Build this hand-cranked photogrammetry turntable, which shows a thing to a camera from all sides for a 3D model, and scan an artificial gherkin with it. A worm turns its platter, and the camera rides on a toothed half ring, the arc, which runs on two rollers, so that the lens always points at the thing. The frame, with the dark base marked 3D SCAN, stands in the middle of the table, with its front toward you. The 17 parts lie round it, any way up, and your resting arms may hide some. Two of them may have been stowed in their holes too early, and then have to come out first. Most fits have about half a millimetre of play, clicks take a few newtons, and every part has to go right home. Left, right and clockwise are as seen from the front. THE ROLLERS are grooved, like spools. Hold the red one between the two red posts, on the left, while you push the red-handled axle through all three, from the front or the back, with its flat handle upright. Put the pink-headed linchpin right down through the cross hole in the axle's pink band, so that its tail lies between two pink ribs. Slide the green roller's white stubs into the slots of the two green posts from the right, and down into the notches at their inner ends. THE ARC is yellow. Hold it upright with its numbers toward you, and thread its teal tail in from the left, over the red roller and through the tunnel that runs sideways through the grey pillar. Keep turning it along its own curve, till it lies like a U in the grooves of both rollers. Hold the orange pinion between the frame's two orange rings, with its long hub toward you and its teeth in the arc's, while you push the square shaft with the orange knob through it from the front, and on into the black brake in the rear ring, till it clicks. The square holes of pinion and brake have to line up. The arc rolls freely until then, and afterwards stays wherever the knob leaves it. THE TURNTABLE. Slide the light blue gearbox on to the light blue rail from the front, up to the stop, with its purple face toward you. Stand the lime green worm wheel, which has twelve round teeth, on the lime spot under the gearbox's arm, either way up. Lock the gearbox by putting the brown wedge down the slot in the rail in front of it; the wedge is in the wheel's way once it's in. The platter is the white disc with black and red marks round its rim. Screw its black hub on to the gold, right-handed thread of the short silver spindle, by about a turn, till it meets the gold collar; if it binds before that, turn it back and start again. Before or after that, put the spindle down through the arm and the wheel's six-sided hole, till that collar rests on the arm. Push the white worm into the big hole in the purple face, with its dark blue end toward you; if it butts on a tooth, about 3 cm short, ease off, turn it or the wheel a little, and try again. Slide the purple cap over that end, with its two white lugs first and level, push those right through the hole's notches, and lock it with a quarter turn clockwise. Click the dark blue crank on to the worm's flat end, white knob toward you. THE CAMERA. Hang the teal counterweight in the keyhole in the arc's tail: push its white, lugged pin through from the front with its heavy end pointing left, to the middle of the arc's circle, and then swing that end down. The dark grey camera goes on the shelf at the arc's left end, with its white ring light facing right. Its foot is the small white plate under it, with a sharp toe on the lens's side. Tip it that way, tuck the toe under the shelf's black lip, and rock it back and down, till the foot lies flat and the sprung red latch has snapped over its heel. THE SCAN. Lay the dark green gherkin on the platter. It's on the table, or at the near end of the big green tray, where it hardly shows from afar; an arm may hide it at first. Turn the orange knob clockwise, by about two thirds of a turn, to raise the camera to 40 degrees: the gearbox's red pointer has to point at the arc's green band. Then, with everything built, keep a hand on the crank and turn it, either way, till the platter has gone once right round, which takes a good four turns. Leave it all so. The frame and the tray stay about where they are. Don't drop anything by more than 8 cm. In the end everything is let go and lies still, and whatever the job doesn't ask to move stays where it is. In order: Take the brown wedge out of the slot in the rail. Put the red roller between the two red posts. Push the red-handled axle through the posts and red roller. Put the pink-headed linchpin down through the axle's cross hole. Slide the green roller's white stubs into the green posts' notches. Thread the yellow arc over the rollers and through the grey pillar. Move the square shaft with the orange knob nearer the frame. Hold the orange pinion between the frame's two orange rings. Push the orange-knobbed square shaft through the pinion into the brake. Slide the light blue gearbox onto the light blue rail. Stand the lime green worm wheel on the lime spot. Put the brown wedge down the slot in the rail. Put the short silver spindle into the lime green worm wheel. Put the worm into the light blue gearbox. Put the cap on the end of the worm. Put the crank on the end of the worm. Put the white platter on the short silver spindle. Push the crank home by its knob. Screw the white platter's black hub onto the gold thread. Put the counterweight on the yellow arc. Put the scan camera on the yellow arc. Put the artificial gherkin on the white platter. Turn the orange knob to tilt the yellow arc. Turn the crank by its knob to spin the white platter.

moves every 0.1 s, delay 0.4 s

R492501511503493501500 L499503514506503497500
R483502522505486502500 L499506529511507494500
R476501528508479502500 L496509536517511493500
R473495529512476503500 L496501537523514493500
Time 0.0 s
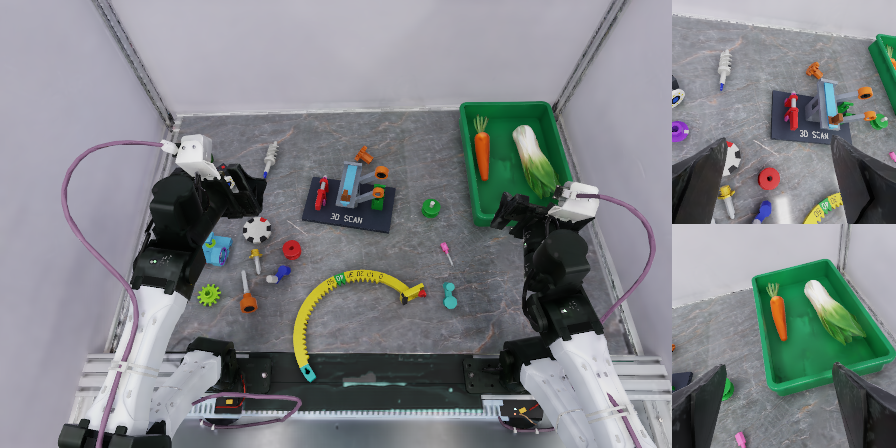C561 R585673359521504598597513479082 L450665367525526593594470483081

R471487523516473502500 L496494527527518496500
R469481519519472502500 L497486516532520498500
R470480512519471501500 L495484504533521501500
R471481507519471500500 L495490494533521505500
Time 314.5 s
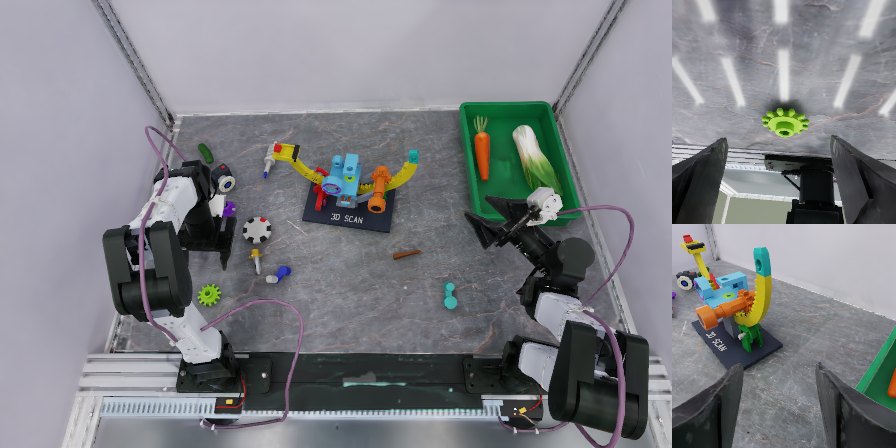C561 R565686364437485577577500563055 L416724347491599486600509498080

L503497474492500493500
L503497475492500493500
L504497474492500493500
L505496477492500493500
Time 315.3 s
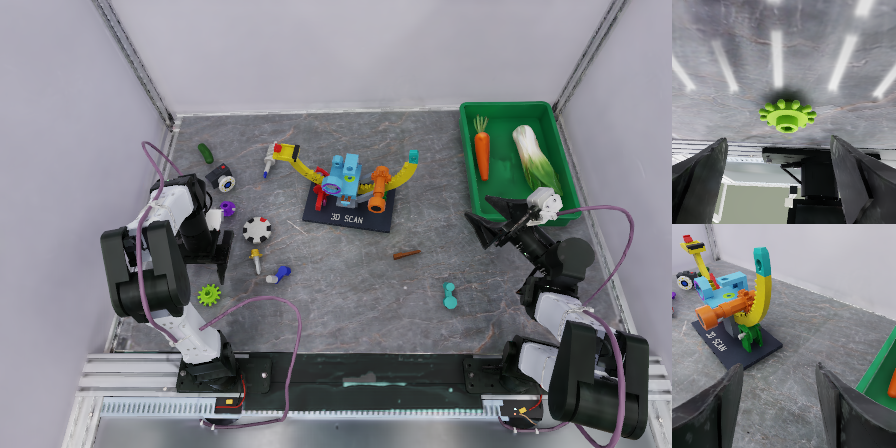C561 R565686364437485577577500563055 L415727340494597479600506499080

L505494482494500494500
L505494483495500495500
L504494488496500496500
L503495493498500498500
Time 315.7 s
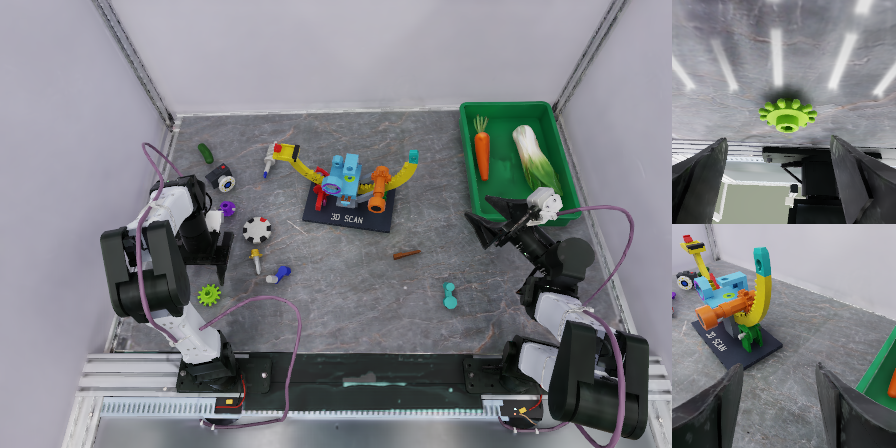C561 R565686364437485577577500563055 L415727339495597478600505498080

L502498497
hold
hold
hold
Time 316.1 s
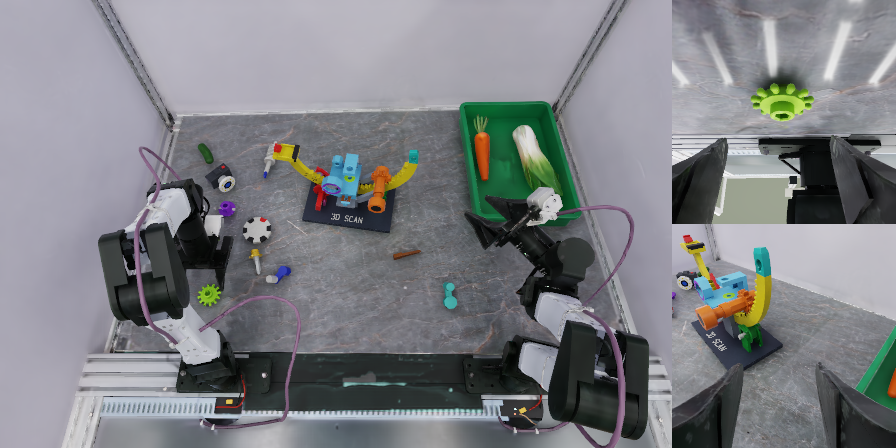C561 R565686364437485577577500563055 L416726335499597474600500498080

L500509503500501500492
L501515504500502500492
L501518505500503500494
L500521505
L500521505501502501500
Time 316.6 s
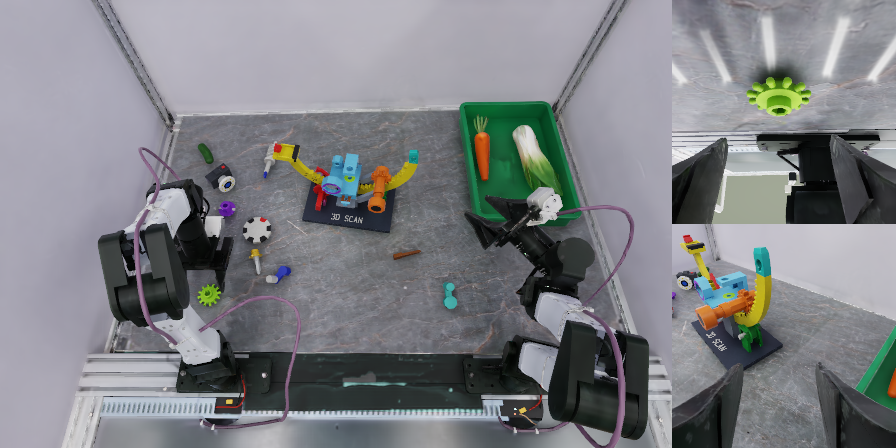C561 R565686364437485577577500563055 L417725335500596473600500498079

L499521504
L499516506
L499516506
L499516505
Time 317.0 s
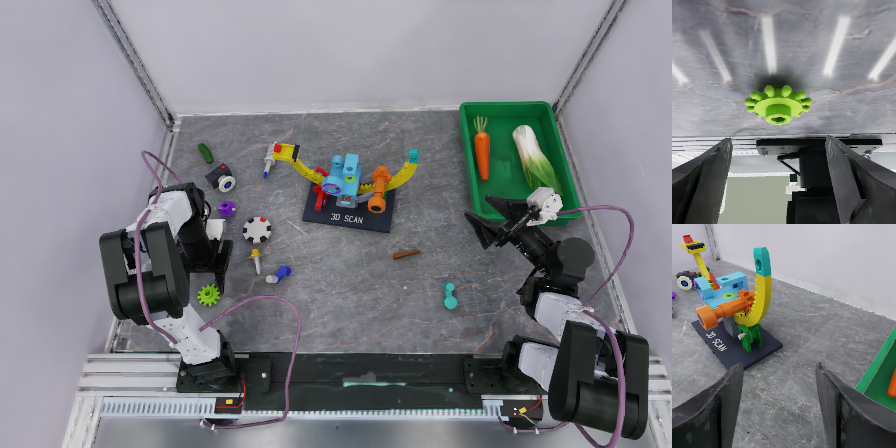C561 R565686364437485577577500563055 L417729334500596473600500497073

L499517503
L499517503
L499515504
L499512505
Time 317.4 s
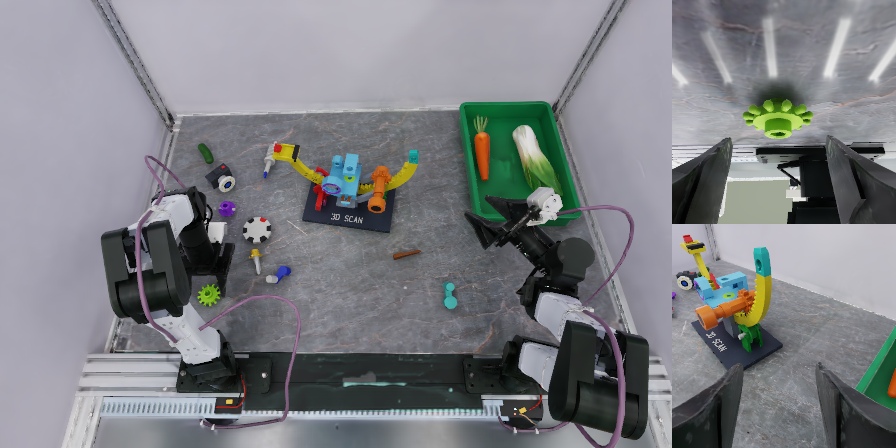C561 R565686364437485577577500563055 L417731334499596474600500497073

L499509505
L499508505
L499508504
L499508504
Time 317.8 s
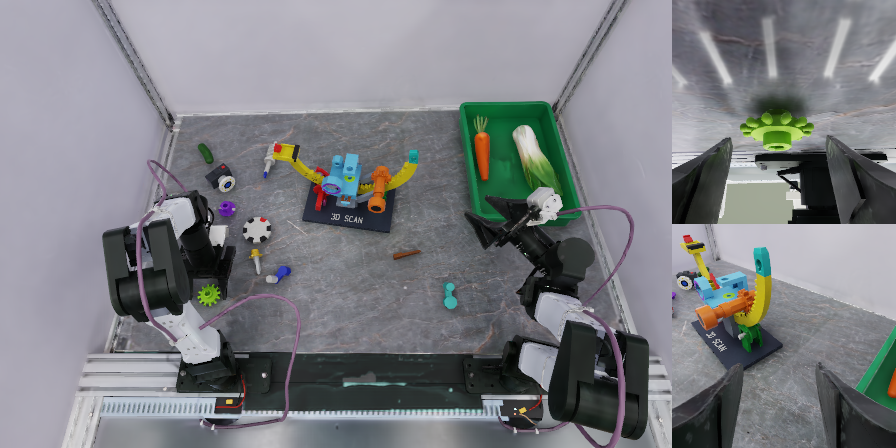C561 R565686364437485577577500563055 L417734334499596474600500497073

L499507503
L499504502
L499502501
hold
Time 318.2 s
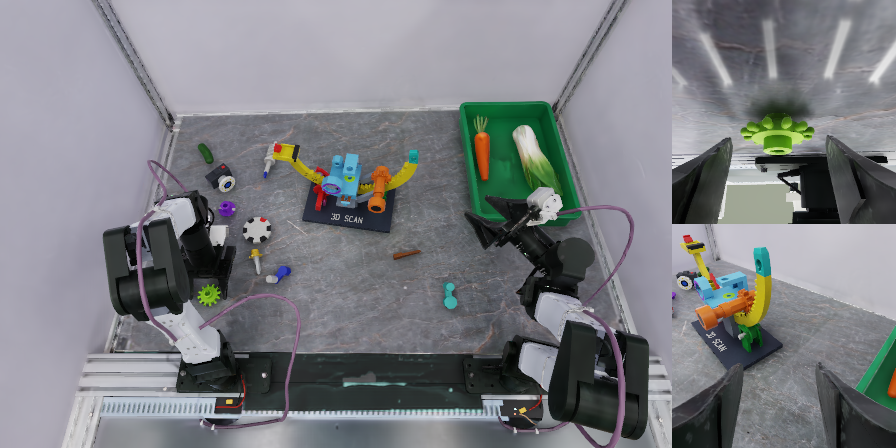C561 R565686364437485577577500563055 L417735334499596474600500497073

hold
hold
L500500499499500500465
L500499499499500500465
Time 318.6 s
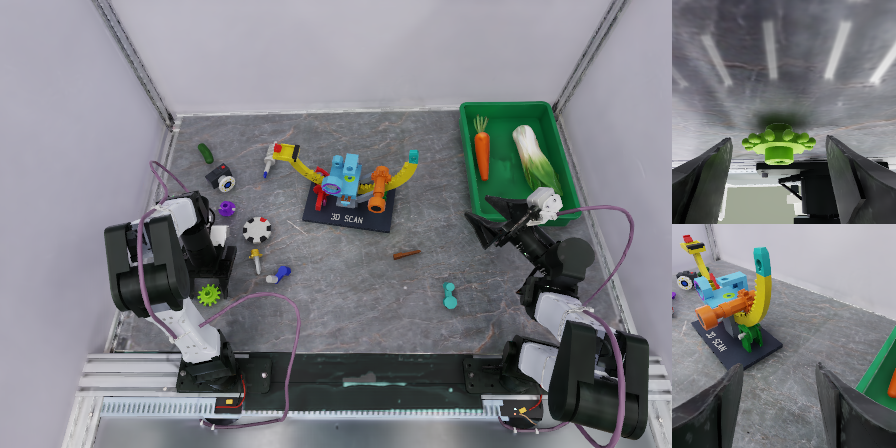C561 R565686364437485577577500563055 L417736335499597474600500497073

L499499499499500500475
L500499500500500500486
L500499500500500500486
L500499500500500500486
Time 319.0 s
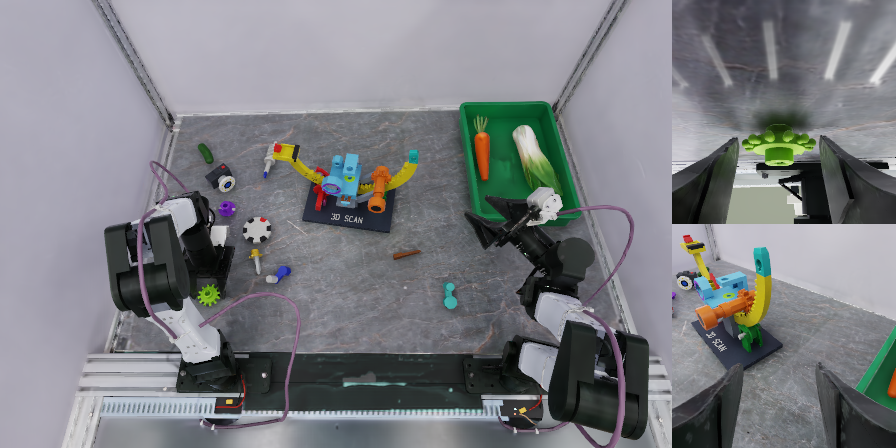C561 R565686364437485577577500563055 L417736335499597474600500497053

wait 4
R487488506494495500524 L500487499
R475475512487491500524 L500475499
R467467516482487501518 L506471506506502499490
R465470515478486501500 L512471515515504498490
R469491513471487502500 L518478522521506498490
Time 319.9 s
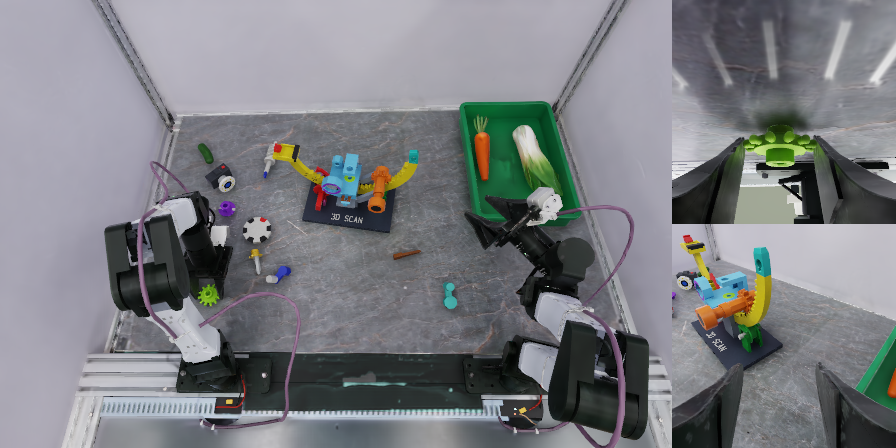C561 R565686364437486577577501563061 L417736335499596474600500497053

R468501510467486502500 L522486528525507498490
R466502506468485501500 L524493532526507498490
R465499502470484501500 L525496535527506497490
R464497498471483501500 L527494540529505496490
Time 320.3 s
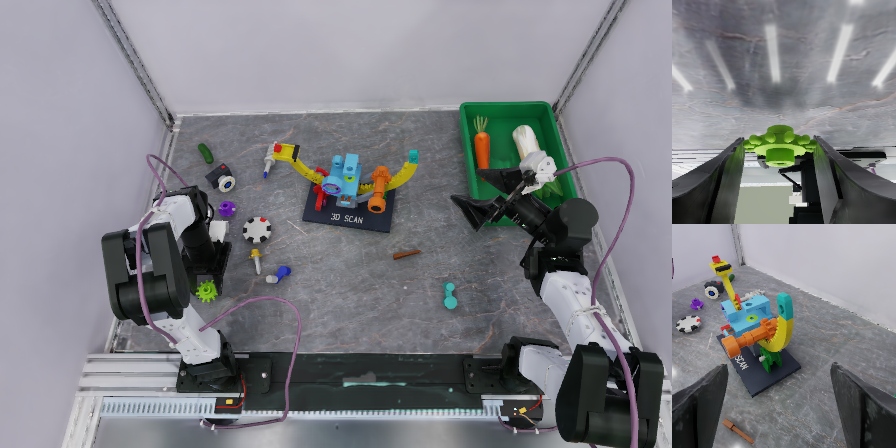C561 R554671370427493568567508573079 L418729337498598482600501493053

R463497496472483502500 L528491543531504495490
R462498493471483502500 L531488544532504494490
R462497491472482502500 L533486545533504493490
R462497489471482502500 L535482544533504492490
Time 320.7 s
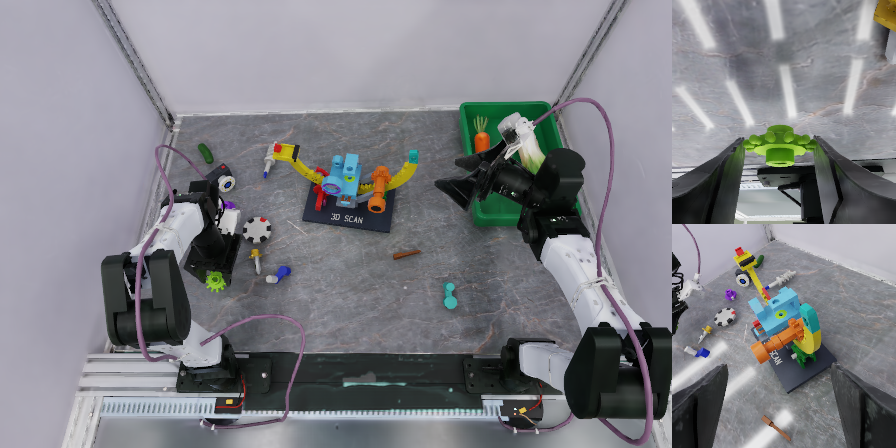C561 R545668374419508558557529577079 L424727343497600502598503483053

R462497487471483502500 L537479544533504491490
R462499484471483502500 L539474543533504489490
R462499482471483502500 L540471542533504488490
R462500481471483501500 L542467539532505486490
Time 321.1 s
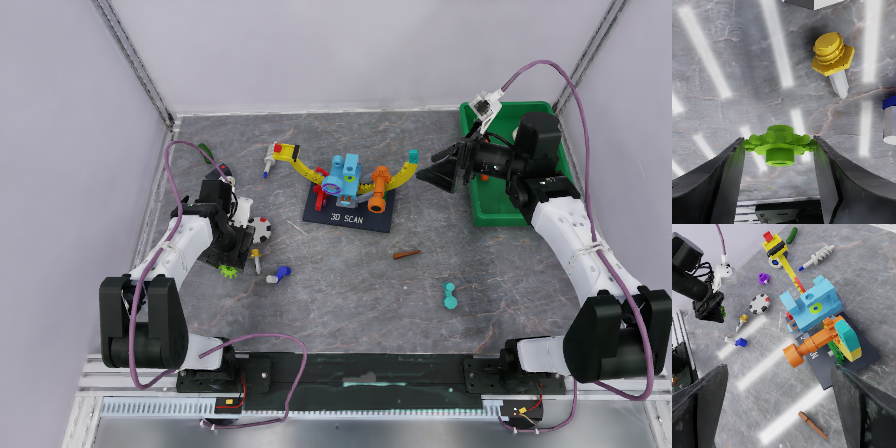C561 R534666376411519542546547576079 L432725351501597526597506476053

R463501480471483501500 L543464537532505485490
R463502478471483501500 L545460534532506484490
R464503476470483501500 L546457532532507483490
R464505474470484500500 L547453528532507481490
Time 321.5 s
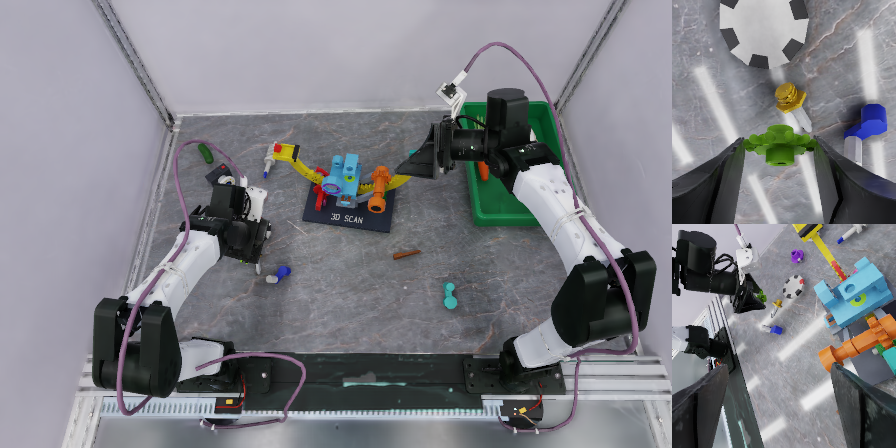C561 R523666376407527524536564568079 L442721358508587548595507470053

R464505473470484500500 L547449526532507480490
R475502476477488500500 L536457521525505483490
R476502475477488500500 L537454518525506482490
R476502473477488500500 L538452515525506481490
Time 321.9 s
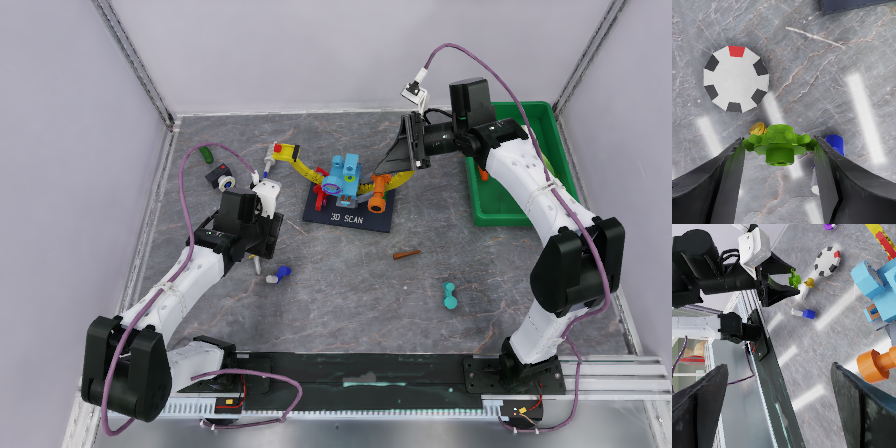C561 R511669374405532504529579554079 L453714363521573565593506464053

R479498477481489501500 L533458512521506483490
R476504472479488500500 L536451509523507482490
R475507470477488499500 L536447507524507480490
R480503474481490500500 L531453506521506482490
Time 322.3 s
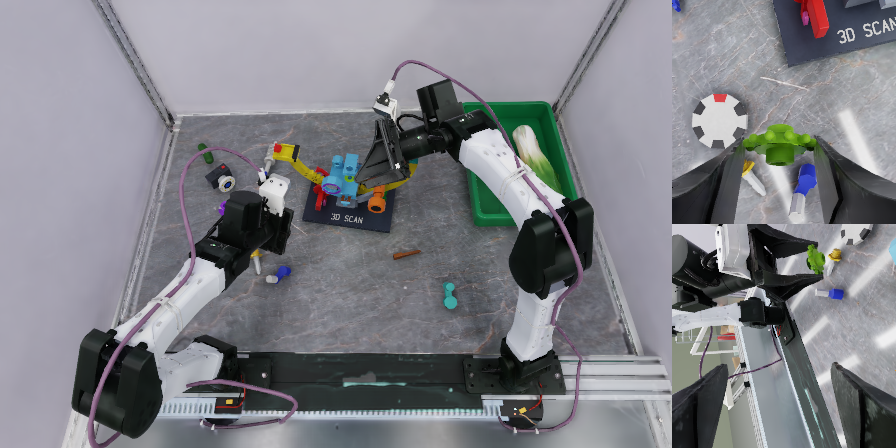C561 R503673370406534489527587540079 L461708366531559574591504459053

R487498479485492501500 L534449502522507480490
R496492486490495502500 L534445501523508479490
R500487490494496503500 L529451500520507481490
R499487492495496504500 L529448497521507480490
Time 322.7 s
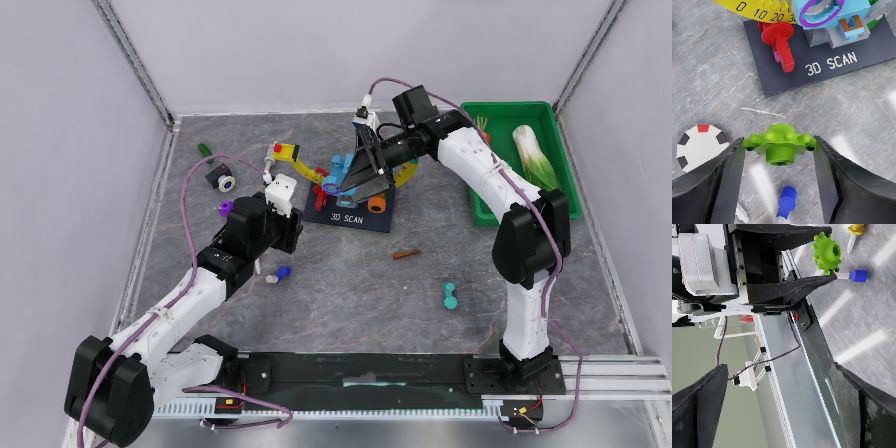C561 R496678365409534476527592528079 L470701365542545579588501452053

R499489492495497504500 L526448497520507480490
R500493494495497503500 L526450494519507481490
R500496495497498502500 L522454495517506483490
R500498497 L519457497516505483490
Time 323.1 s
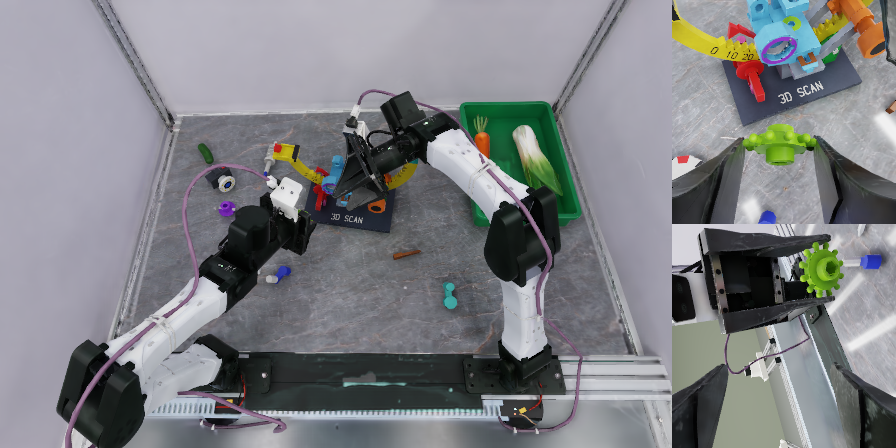C561 R495677363410534472527593524079 L477694365551531580585499447053

R499499498 L516461498515504484490
L515463497514504485490
L515464497513504486490
L513466498512503486490
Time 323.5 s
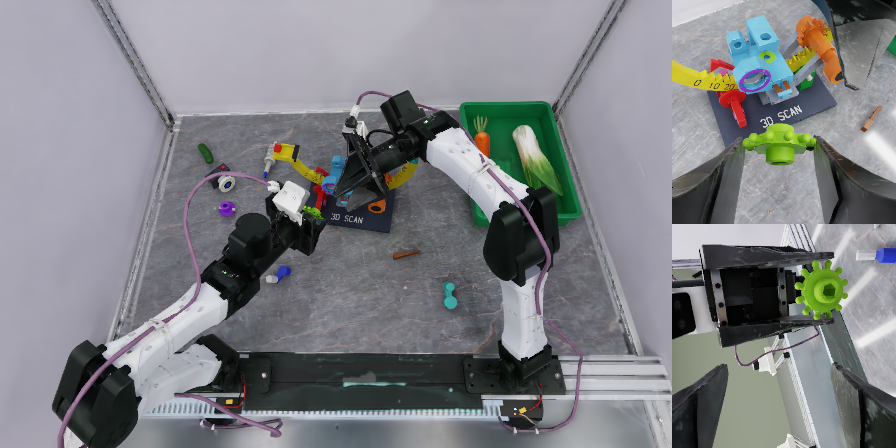C561 R495676362410530469524595521079 L483689363557519580581497442053

L512468498512503487490
L512471498511503487490
L512472498510503488490
L509473499509502488490
